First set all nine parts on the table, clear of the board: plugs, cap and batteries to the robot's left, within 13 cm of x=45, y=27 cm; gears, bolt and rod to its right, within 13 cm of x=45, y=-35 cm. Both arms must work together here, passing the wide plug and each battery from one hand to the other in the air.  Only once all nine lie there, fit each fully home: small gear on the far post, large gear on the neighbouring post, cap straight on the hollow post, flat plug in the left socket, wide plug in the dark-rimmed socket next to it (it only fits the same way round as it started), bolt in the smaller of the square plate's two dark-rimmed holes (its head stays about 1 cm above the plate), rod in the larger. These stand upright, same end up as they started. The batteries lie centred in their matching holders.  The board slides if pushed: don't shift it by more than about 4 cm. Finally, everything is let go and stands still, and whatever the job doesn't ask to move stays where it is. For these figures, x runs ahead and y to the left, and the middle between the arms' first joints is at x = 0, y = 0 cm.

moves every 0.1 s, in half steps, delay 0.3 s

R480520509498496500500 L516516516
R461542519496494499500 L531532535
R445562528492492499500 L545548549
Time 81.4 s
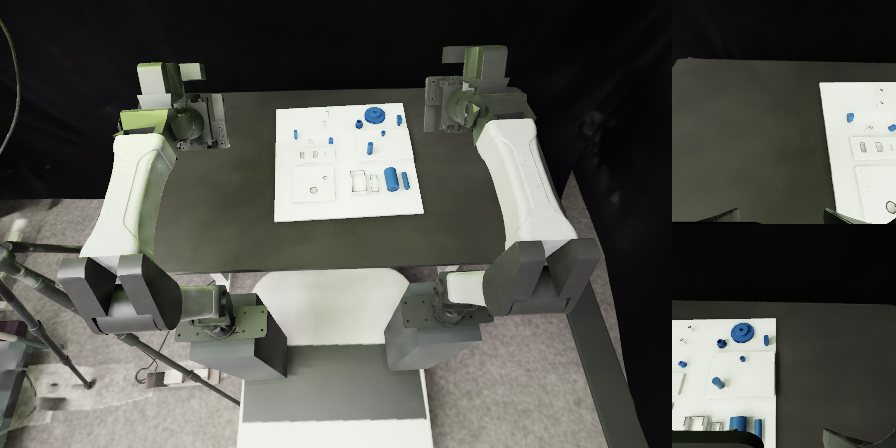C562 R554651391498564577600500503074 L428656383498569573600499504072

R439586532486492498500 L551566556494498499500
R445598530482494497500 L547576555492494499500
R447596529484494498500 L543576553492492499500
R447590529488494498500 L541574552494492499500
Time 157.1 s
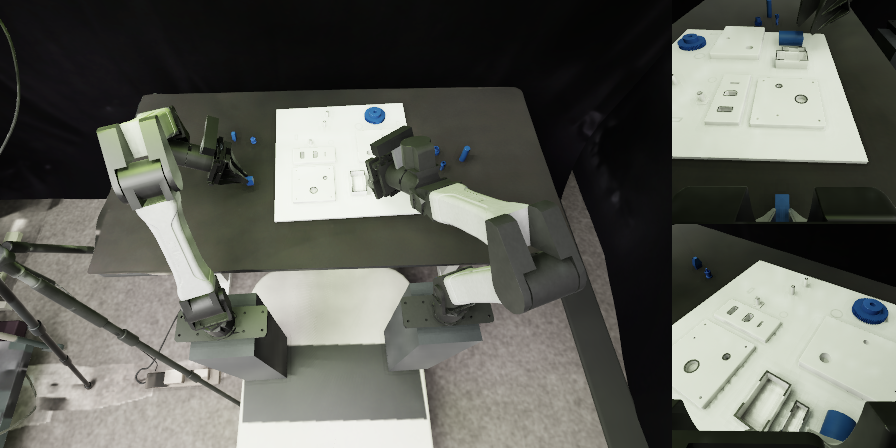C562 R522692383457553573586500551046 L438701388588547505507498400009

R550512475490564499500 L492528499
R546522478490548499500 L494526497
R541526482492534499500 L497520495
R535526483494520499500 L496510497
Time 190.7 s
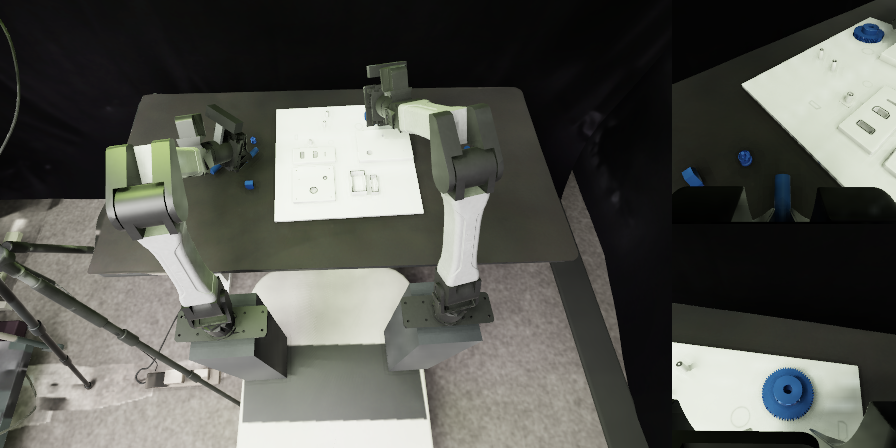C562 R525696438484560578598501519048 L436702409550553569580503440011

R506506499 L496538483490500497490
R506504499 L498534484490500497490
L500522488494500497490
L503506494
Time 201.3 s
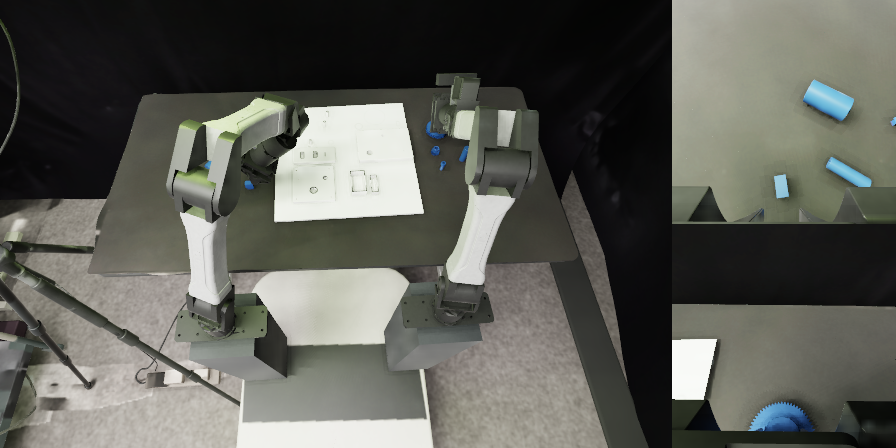C562 R568703437498561580600500502030 L444697388432573510511496599030

R505504495
R503506494
R503506494
R501504496
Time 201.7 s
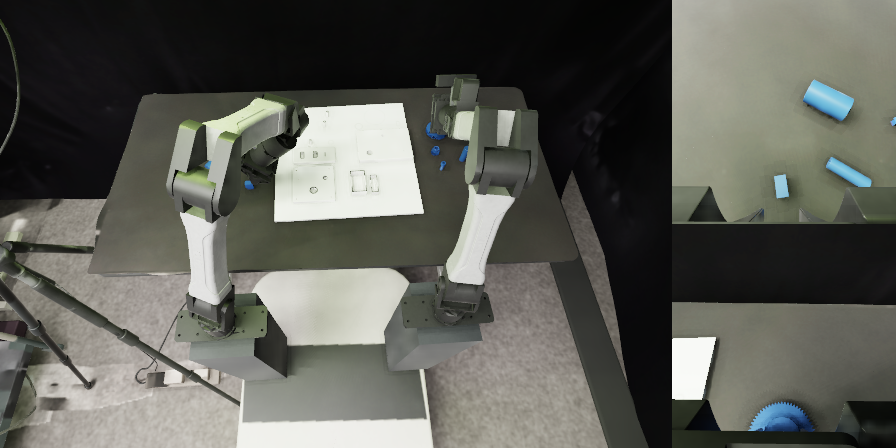C562 R569703437498560580600500503030 L444697388432573510511496599030

hold
hold
hold
R500500498500502500514
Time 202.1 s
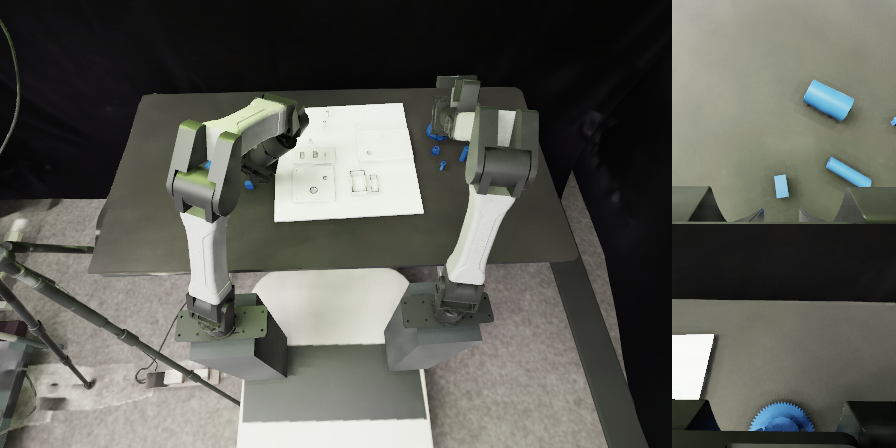C562 R569704436498561579600500503030 L444697388432573510511496599030

R500500500500502500514
R500500500500502500512
hold
hold
hold
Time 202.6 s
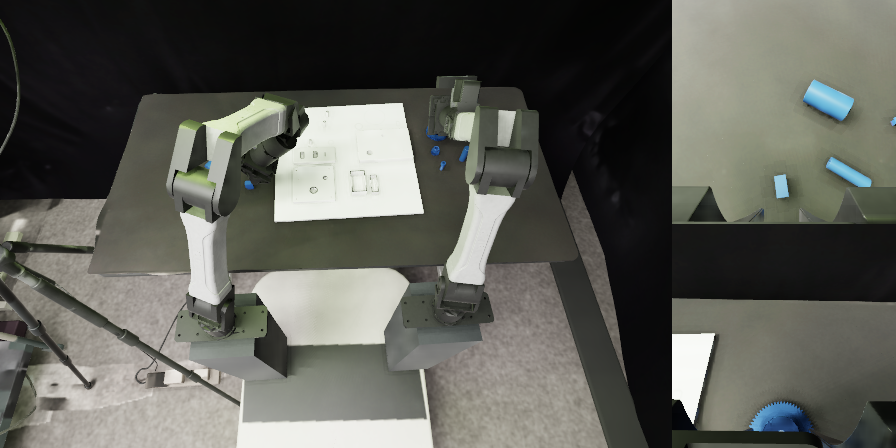C562 R569704436498561579600500503043 L444697388432573510511496599030

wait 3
R501480496
R501460492
R502444488
R500424484
R501406476502500500488
R500396470502500500488
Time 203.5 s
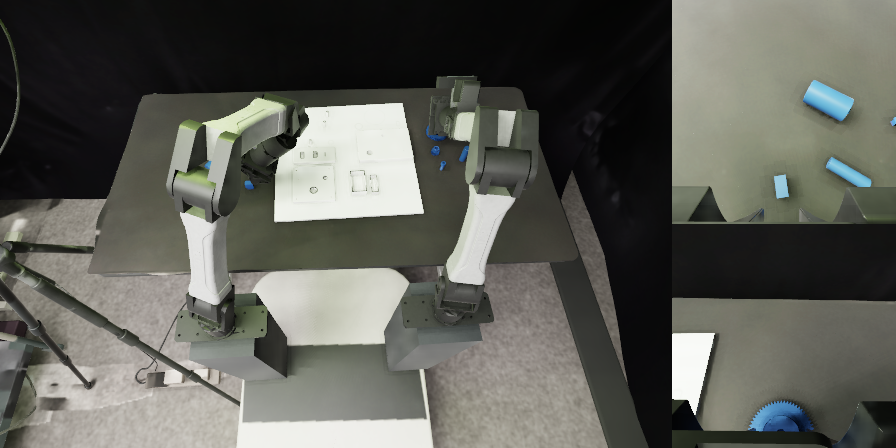C562 R569704435498562578600500503042 L444697388432573510511496599030

R500418447496502499495
R501448425490504501506
R500476405484506500500
R500502389478506501500
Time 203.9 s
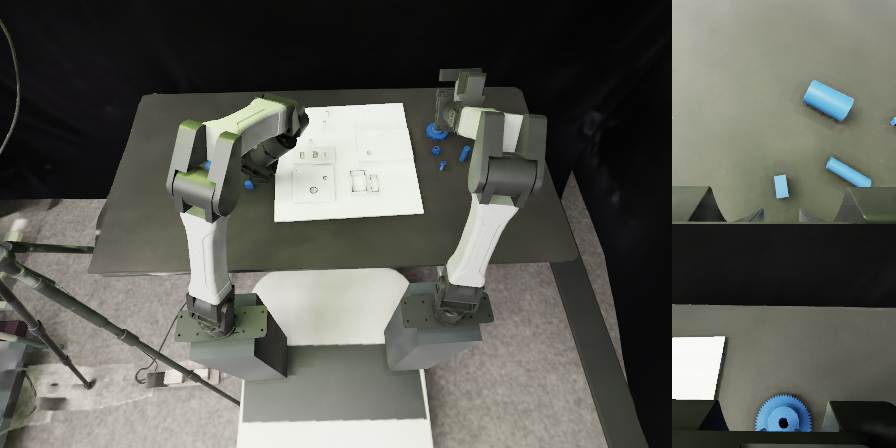C562 R568692432498561579600500503033 L444697388432573510511496599030

R500508387478506501500
R500502391480506501500
R503492426488506502500
R503492436488506500500
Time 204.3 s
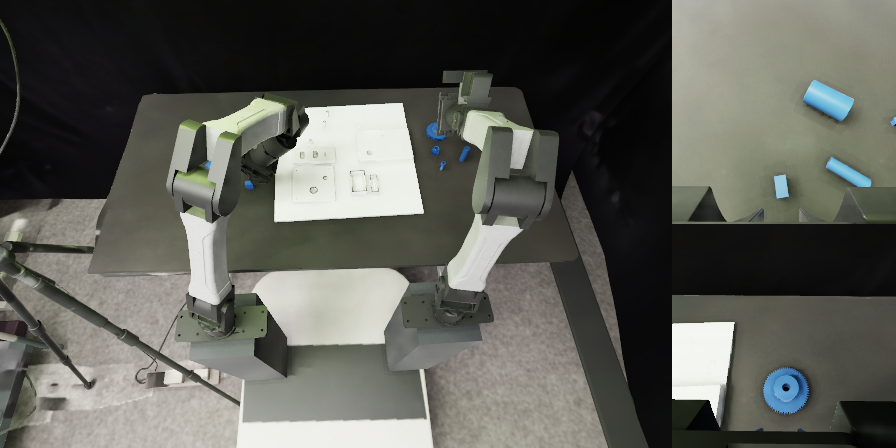C562 R567691416499568574600500501030 L444697388432573510511496599030

R505496440490506501500
R504502432488506500500
R502500444490506501500
R503504462494504501500
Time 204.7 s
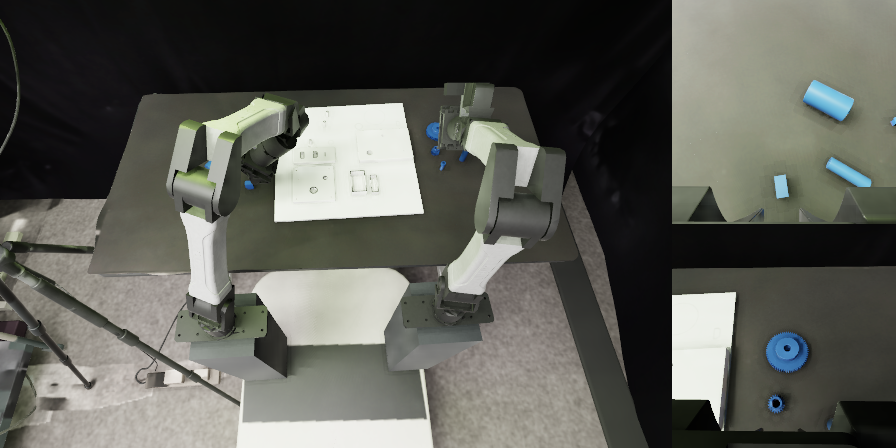C562 R567691408500571571600500500030 L444697388432573510511496599030

R504508474
R503514476
R504508484
R505500493
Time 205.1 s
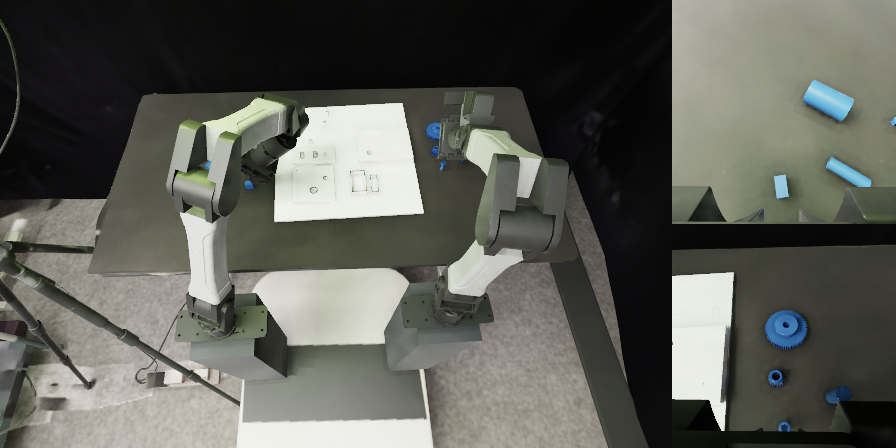C562 R567694401501575567600501498030 L444697388432573510511496599030

R504496499506502499500
R504496499506502499500
R504496499506502499500
R504492501506502499500
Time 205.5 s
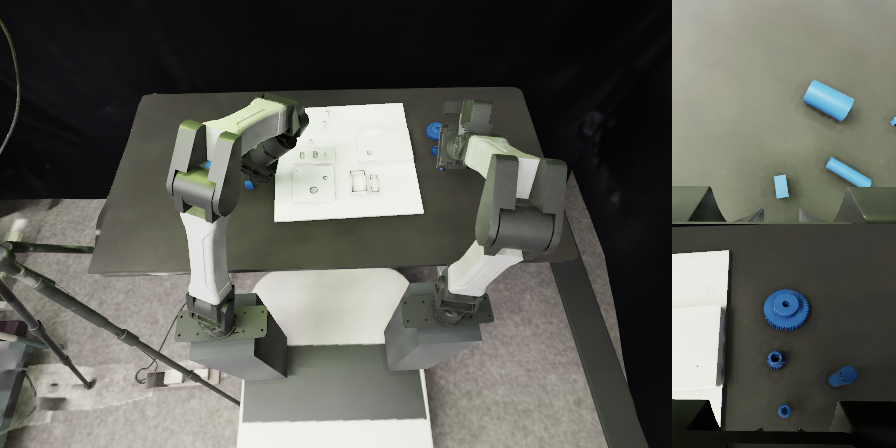C562 R567698398501576565600501498030 L444697388432573510511496599030

R504488503506502499500
R503486505506502499500
R503484505506502499500
R504486503
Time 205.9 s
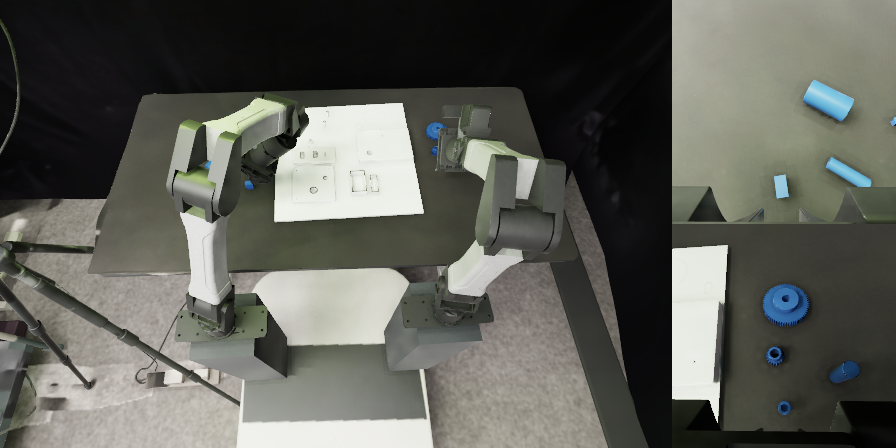C562 R567699398501576565600501498030 L444697388432573510511496599030

R504486501
R502488500
R502488500
R502492500
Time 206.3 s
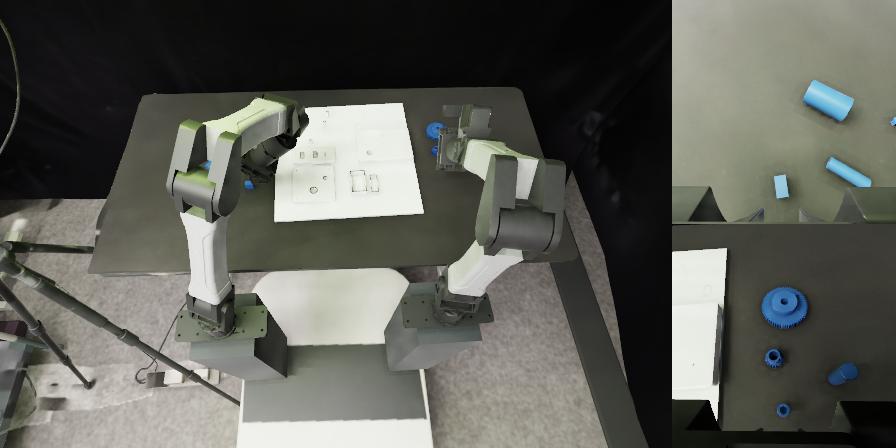C562 R567698398502575566600500497030 L444697388432573510511496599030

hold
hold
hold
hold
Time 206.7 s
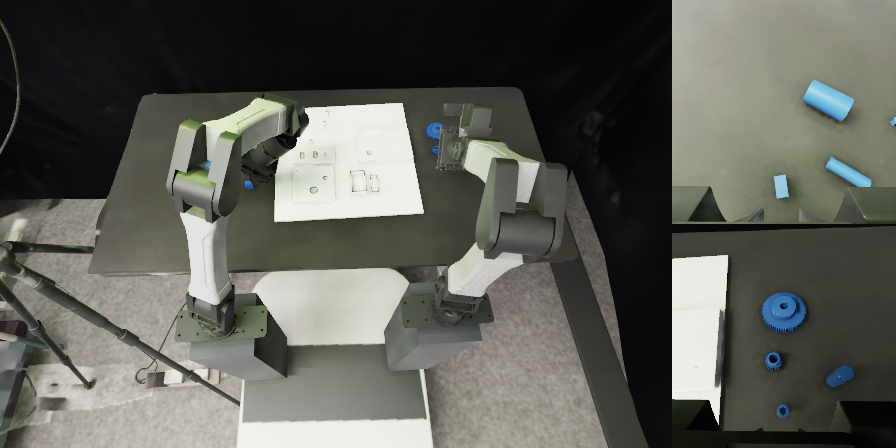C562 R567697398502574567600500497030 L444697388432573510511496599030

R501512508 L490512503498488500500
R502520516 L481520503498480500500
R501524522 L477526503498474500500
R501528520 L476524499498474498500
R501526518 L480520495498480498500
R499518518 L488518496499484496500
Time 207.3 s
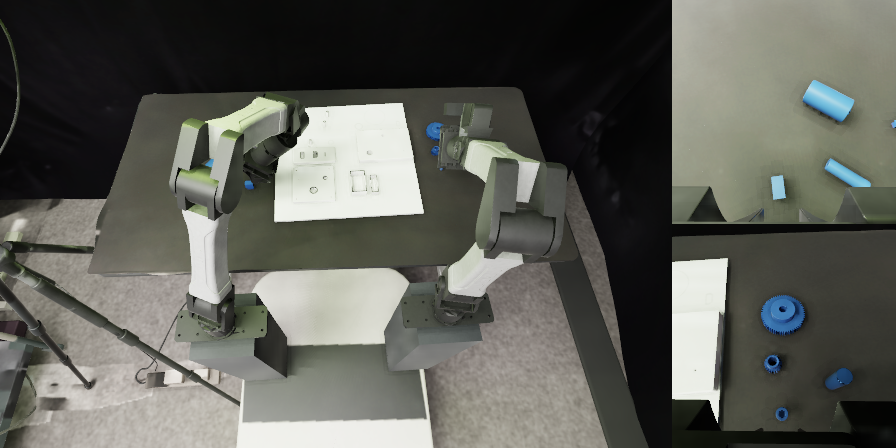C562 R568698400502573568600500497030 L443699389431572506506497600030

R499514520 L493518495499488496500
R499516520 L495522495499490496500
R497518518 L493522495499492494500
R497518518 L495524495499494494500
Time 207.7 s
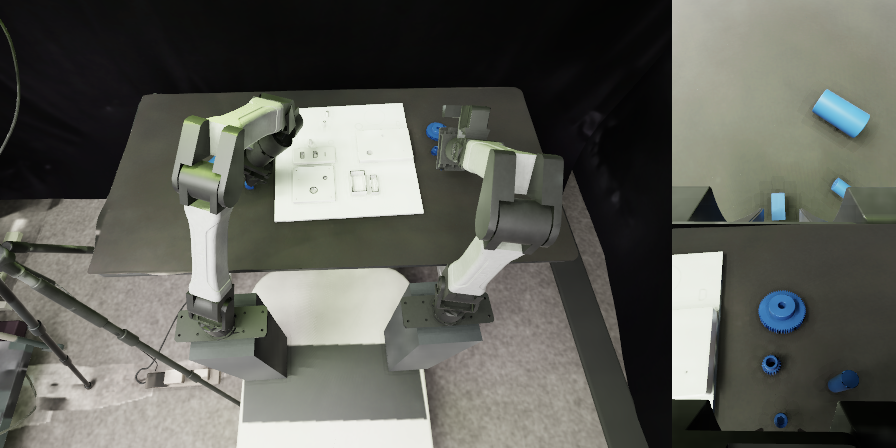C562 R568700401502574567600500496030 L440701389430571501499497600030

R498514516 L497522493499494494500
R498510514 L499520490497496495500
R496508512 L501518490497496495500
R496508512 L500518488497496495500
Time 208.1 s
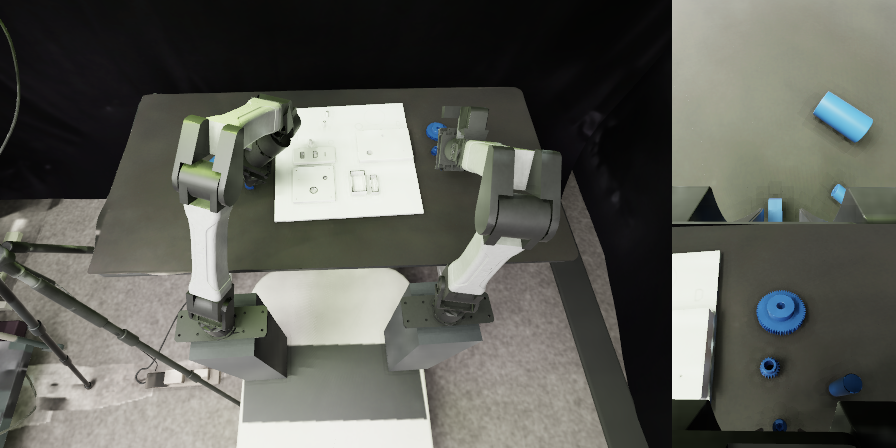C562 R568702402503574567600500496030 L438702390430572501497496600030

R497508510 L500516488497496495500
R497506508 L500518488495496495500
R499498508 L499512490
R499494508 L501508494
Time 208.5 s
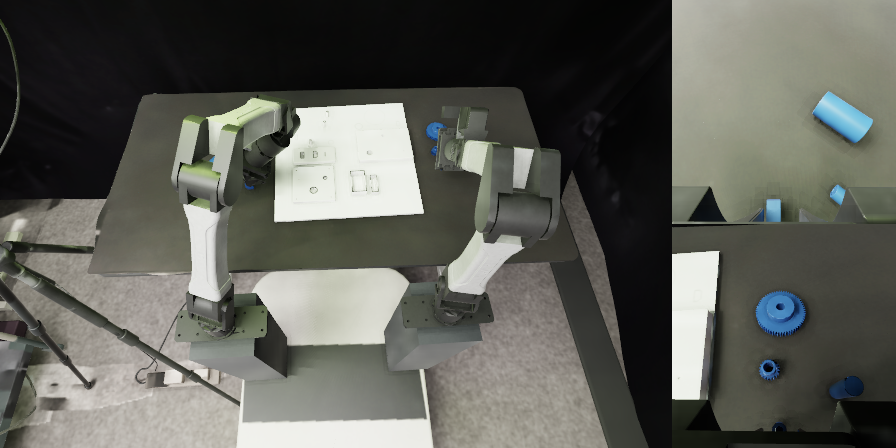C562 R568703402503574567600500496030 L438703390431572501497496600030

R499494508 L501506496
hold
hold
hold
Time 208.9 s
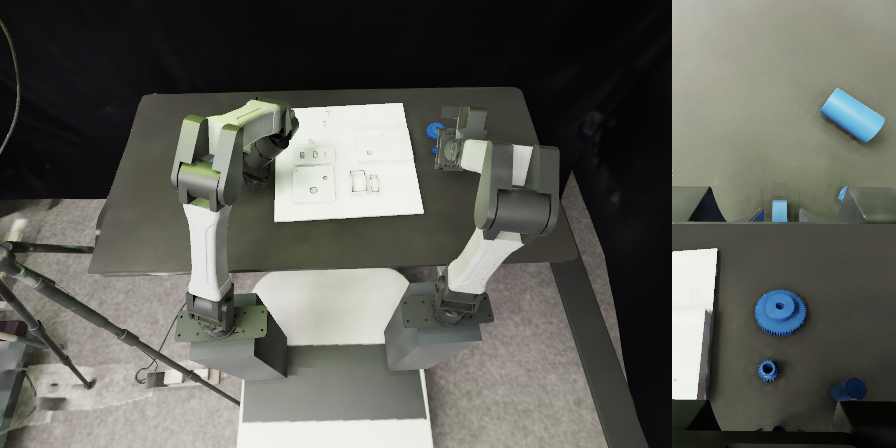C562 R568703403503574567600500496030 L438705389432573498495498600030

hold
hold
R498500498500498502471 L500498500500502502470
R498500498500498502471 L500498500500502502470
R498500498500498502484 L500498500500502502482
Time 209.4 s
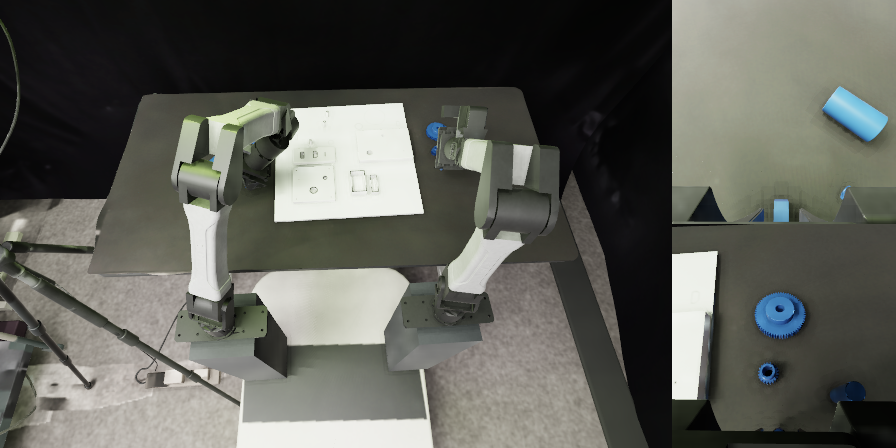C562 R568703403503574567600500496023 L439705389432573498495498600025

R500500498500500500491 L500498500502502502492
R500500498500500500491 L500498500502502502491
R500500498500500500491 L498498502502500502492
hold
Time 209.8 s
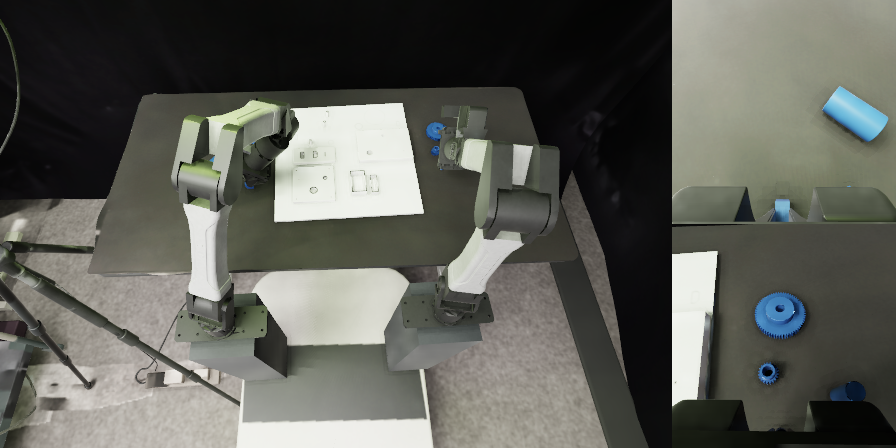C562 R568703403503574567600500496010 L438705389432573498495498600009

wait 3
R500480498 L500480500502500498492
R502460498 L500460500
R502460498 L500460500
R500464500 L502462502
R498474500 L505462509507500497492
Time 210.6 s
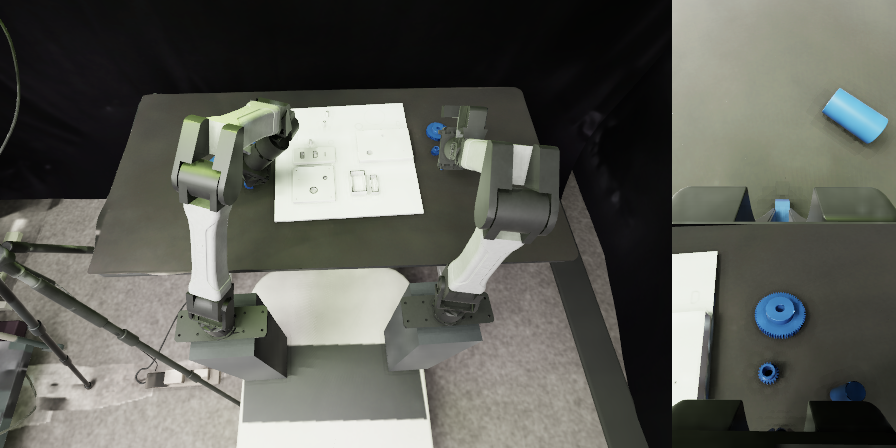C562 R568703403503574567600500496010 L438705389431573498495498600009

R499486496 L506464511507500495492
R501488496 L506464513509500495492
R500486498 L506466513509500495492
R500486500 L506470511509500495492
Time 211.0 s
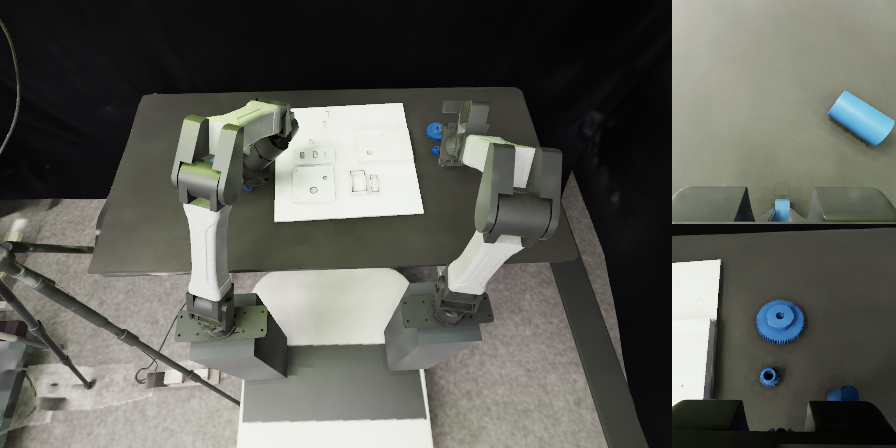C562 R568700404503574567600500496010 L438704387431572496495500600009

R500486502 L503480507
R499490504 L502494500
L501504496
L501506496
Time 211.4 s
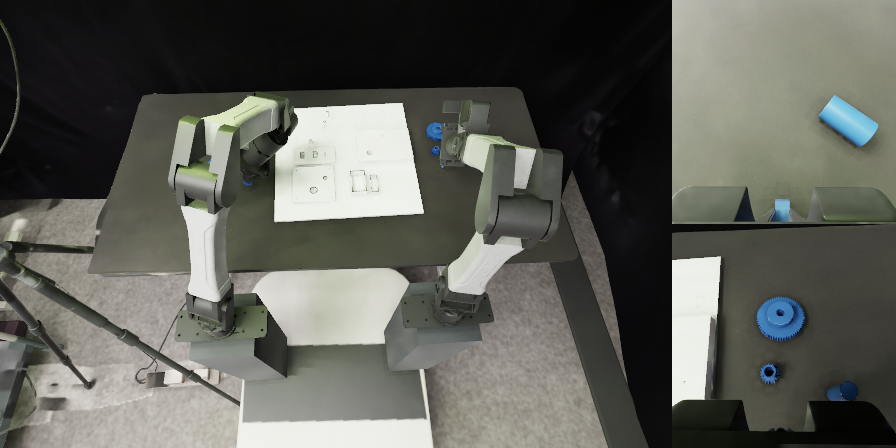C562 R568699403503574567600500496010 L438699389432573500495495600009

L502506498
L500506498
L500506498
L500506498
L500504498
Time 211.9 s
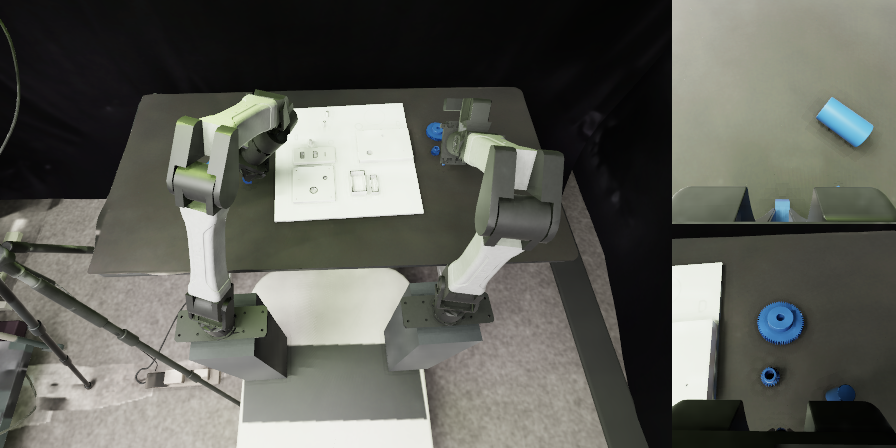C562 R568698403503574567600500496010 L438699389432574500494495600009

L500504498
L500504498
L498504498
L506478503
L513452508502500500492
L520452513500516500492
L524468516496532501492
L534486513492546503492
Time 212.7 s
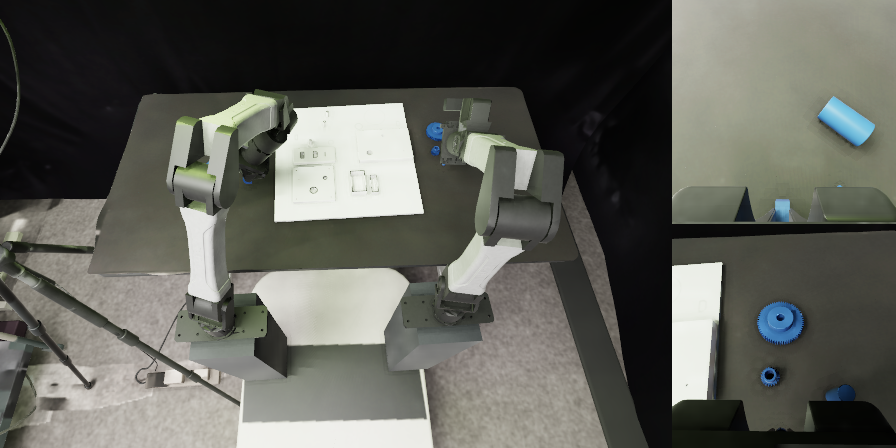C562 R568698403503574567600500496010 L439697389433574499494496600009

L544486520493554503492
L548486529495558503492
L548486533495560505492
L547486537497560508492
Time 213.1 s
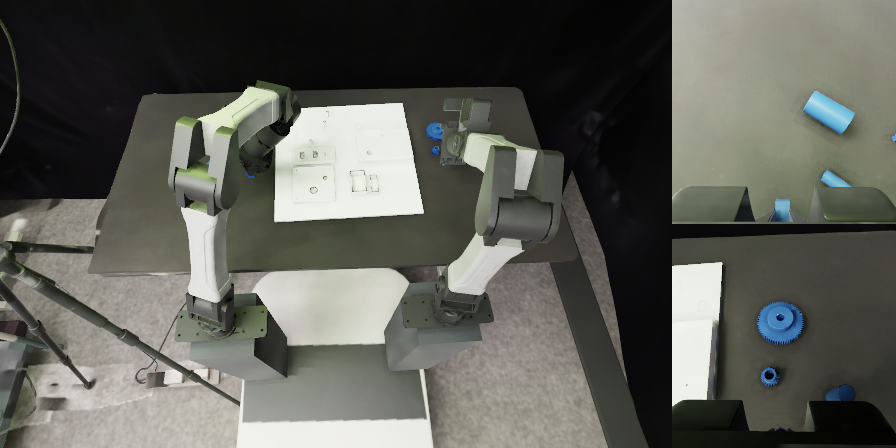C562 R568698403503574567600500496010 L443695391434575506510500600009

L547486539497560508492
L549484539497560506492
L549484539497560506492
L551484542497560506492
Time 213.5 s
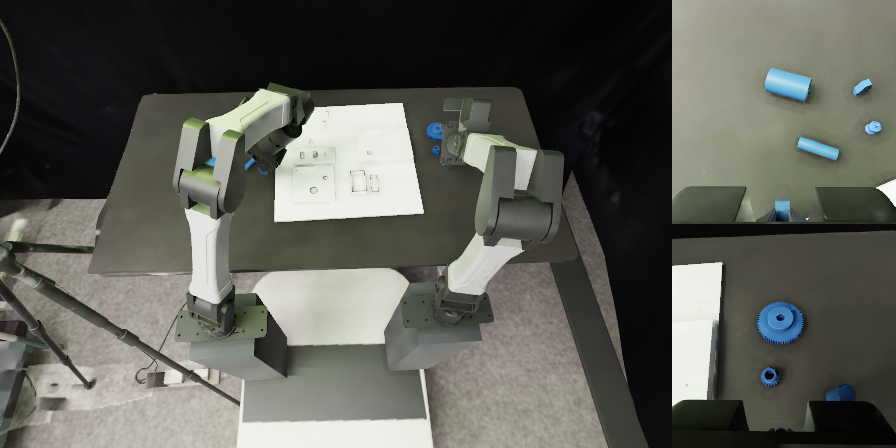C562 R568698403503574567600500496010 L451695395438576521537505593009

L553484542497562504492
L557484541498562502492
L561486541496562501492
L563486539496562499492
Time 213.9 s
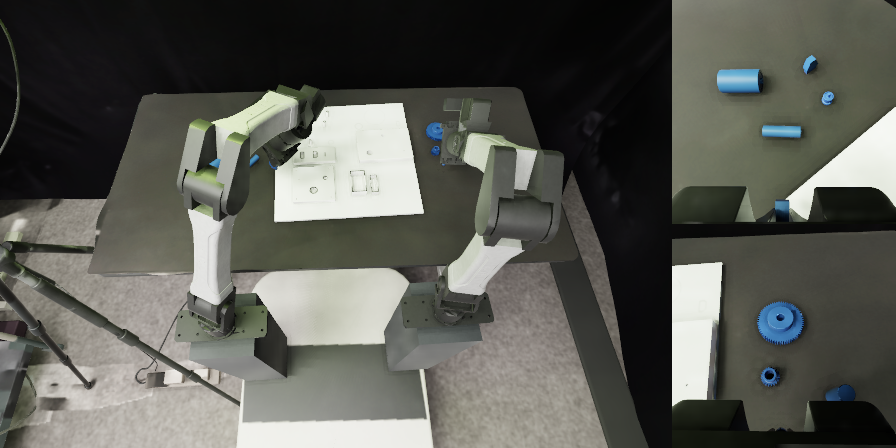C562 R568698403503574567600500496010 L457695399444576533561510578009

L567486540496562499492
L569488542496562499492
L568488544496562499492
L569494542496562501492
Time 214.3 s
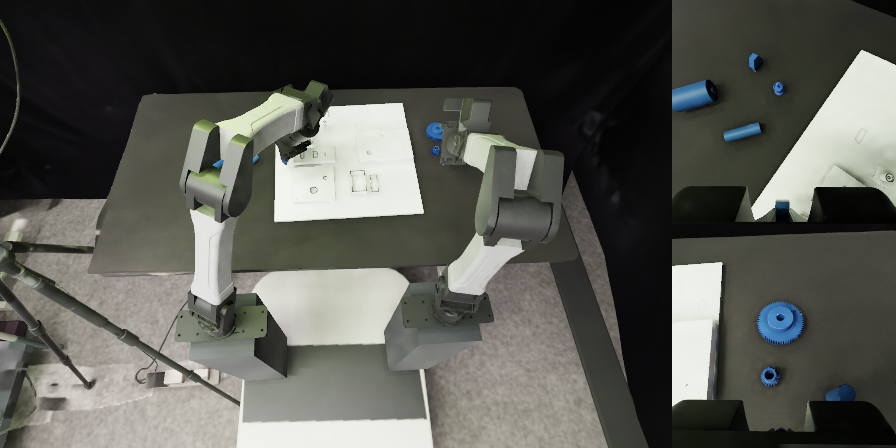C562 R568698403503574567600500496010 L464695403455578544581514557009

L567504540493562503492
L558512531492562503492
L553516526490562503492
L544522520493546503492
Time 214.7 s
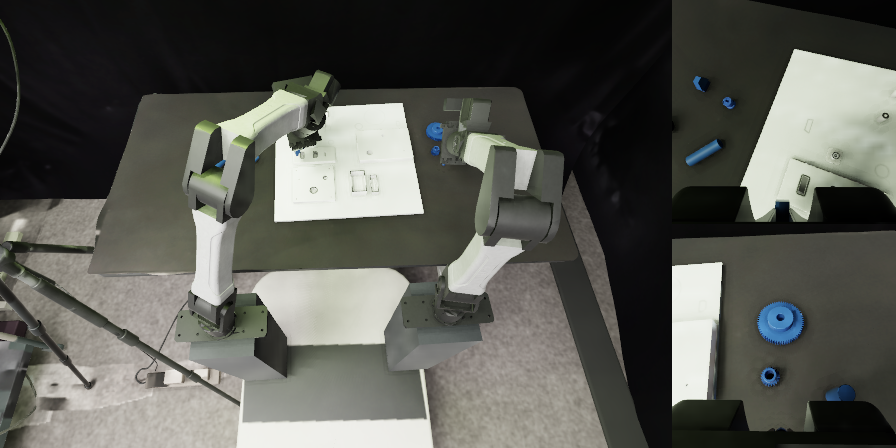C562 R568698403503574567600500496010 L472692408470579553594514532009

L538526520498530502492
L532528517500518500492
L528526514500510500492
L526524514502506500492
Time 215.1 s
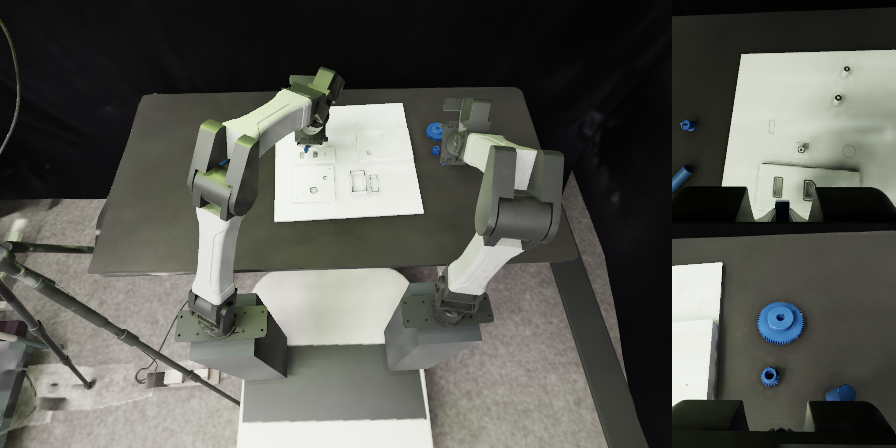C562 R568698403503574567600500496010 L477694410482582555598516509009

L526522514
L526522514
L524518514
L522514513
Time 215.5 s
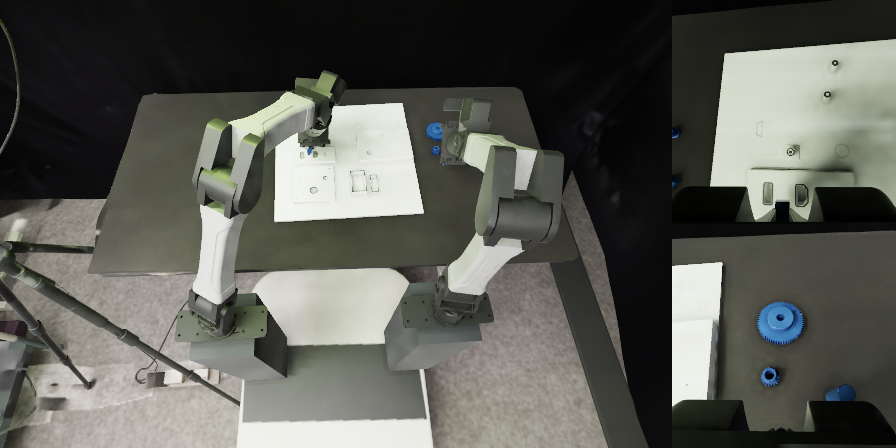C562 R568698403503574567600500496010 L478697411483582554598516507009

L519508511
L517506510
L515506510
L515506508
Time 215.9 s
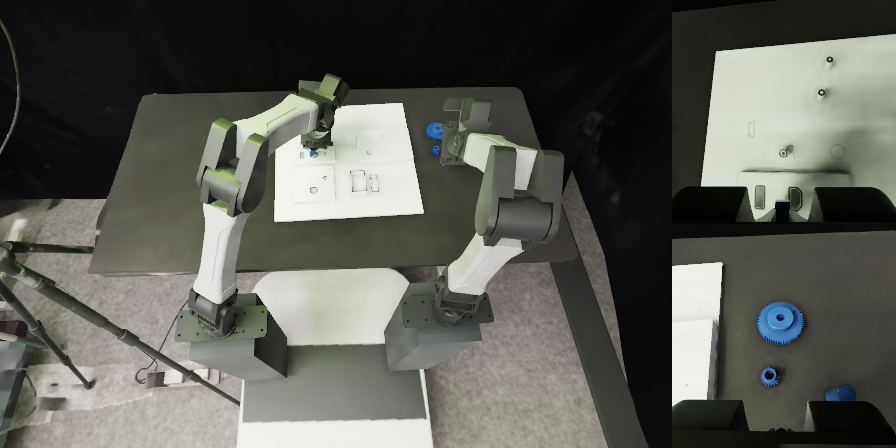C562 R568698403503574567600500496010 L479699411483582554598516506009

L513504508
L507504505
hold
hold
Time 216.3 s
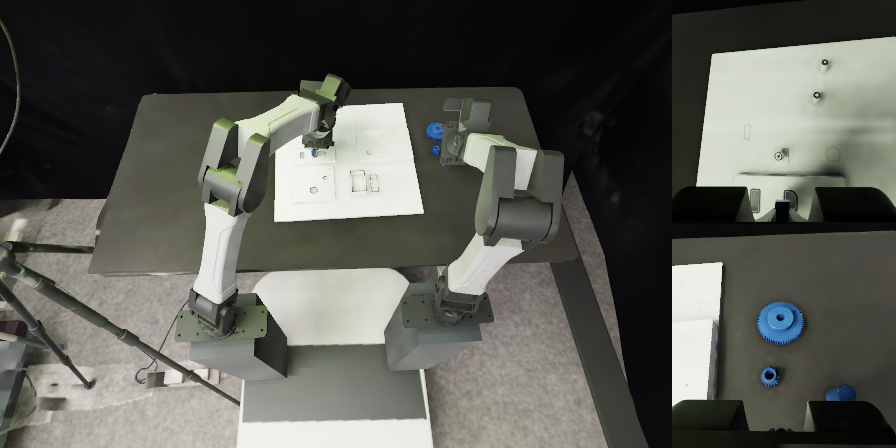C562 R568698403503574567600500496010 L481699412484582555599516505009

L496498501
L496498501
hold
hold
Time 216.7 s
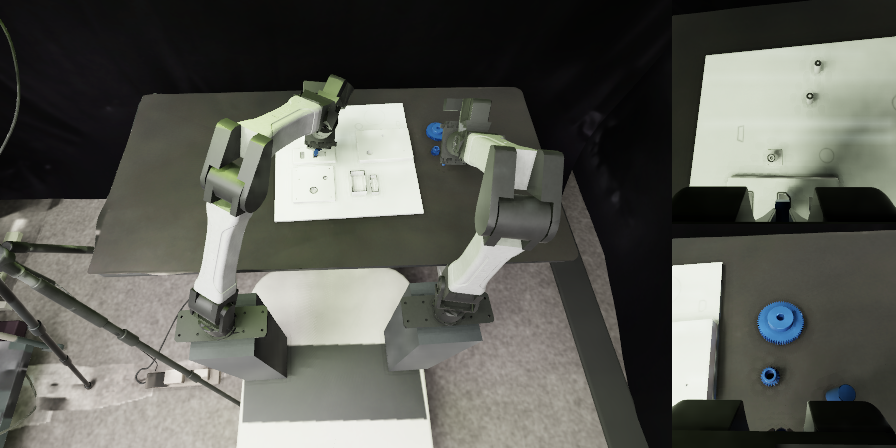C562 R568698403503574567600500496010 L482700413484582556599516505009

L496502497
L496502497
L496502497
L498502498
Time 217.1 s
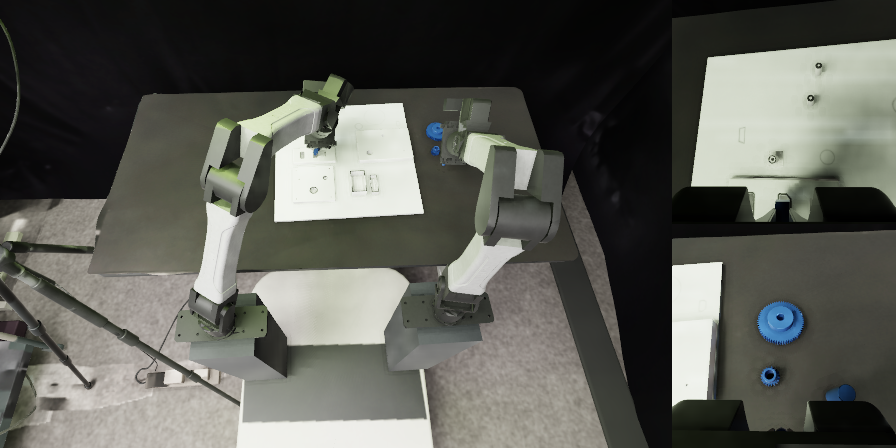C562 R568698403503574567600500496010 L482699413484581556599516506009

L498506498
L499510496498502500492
L499510496
L499510496
L497510495
L497510493
L497510493
L499508494
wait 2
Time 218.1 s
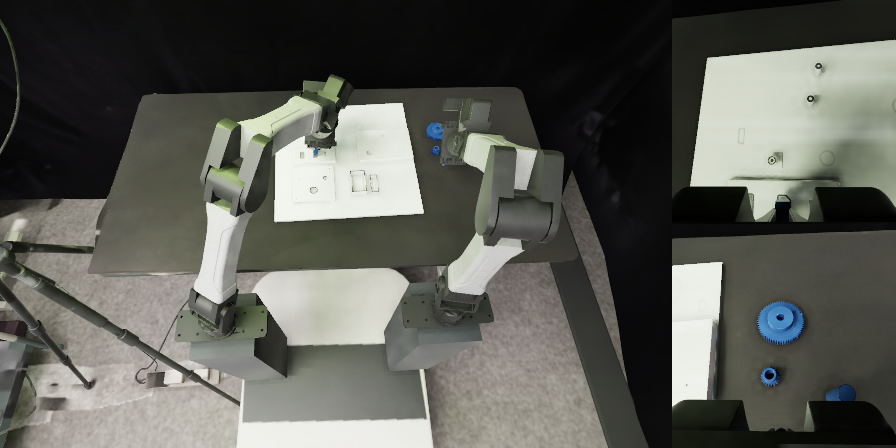C562 R568698403503574567600500496010 L482700413484581556599516505009

hold
hold
hold
hold
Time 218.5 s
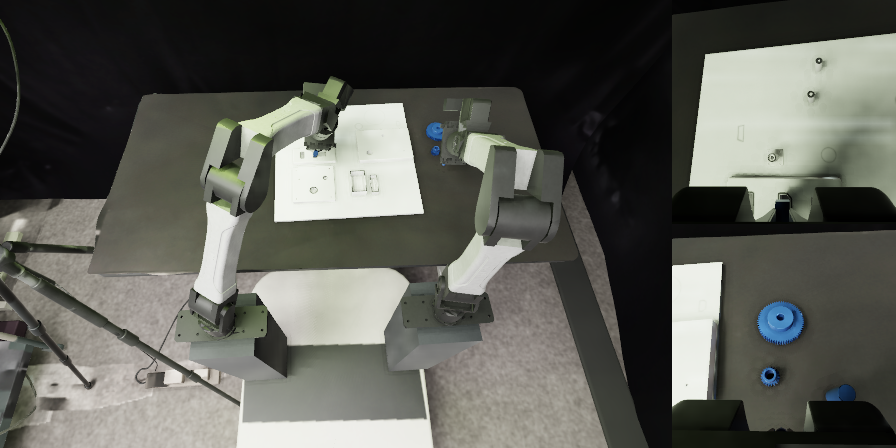C562 R568698403503574567600500496010 L482701412484582556599516504009

L500500500
L502502500
L502504500
L500504500
L500506500
L500506500
L500506500
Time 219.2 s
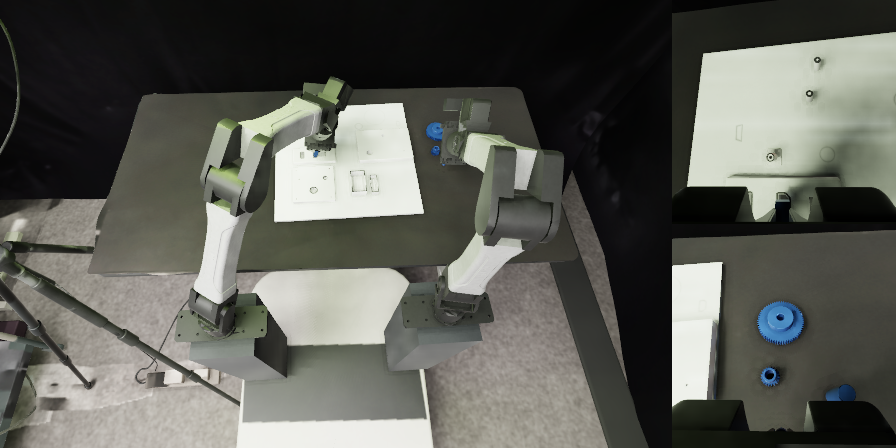C562 R568698403503574567600500496010 L482701412485582556599516504009

L500506500
L500506500
L498506498
L498506498
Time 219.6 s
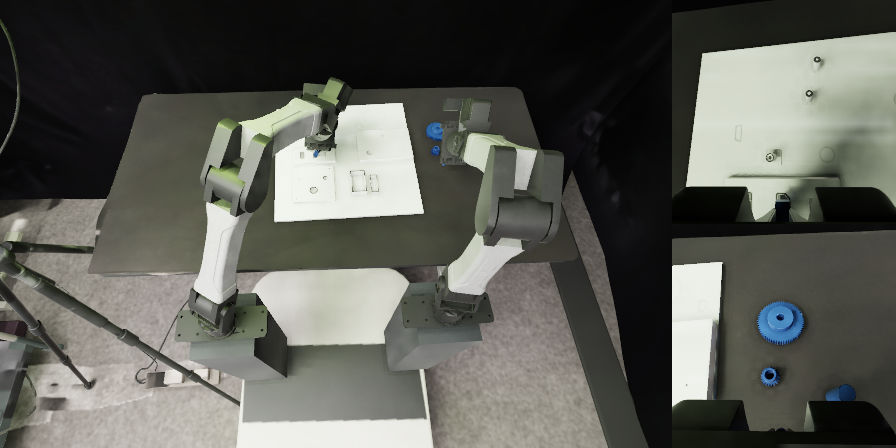C562 R568698403503574567600500496010 L482701413485582556599516504009

L498506498
L500506498
L501506496
L500506498
L500508498
